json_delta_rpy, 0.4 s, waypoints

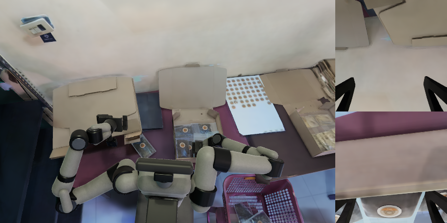R 274 -205 54, 11 4 -99, -1 100 4, 87. L 281 252 415, 79 -3 -61, 0 100 -4, 89. Camera -181 -17 1263, 51 3 -86, 7 -100 1

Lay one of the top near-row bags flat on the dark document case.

{"right": {"position": {"x": 1.5, "y": -0.6, "z": -3.3}, "rotation": {"roll": -0.2, "pitch": -1.3, "yaw": -0.4}, "grip": 0.90}, "left": {"grip": 1.00}}
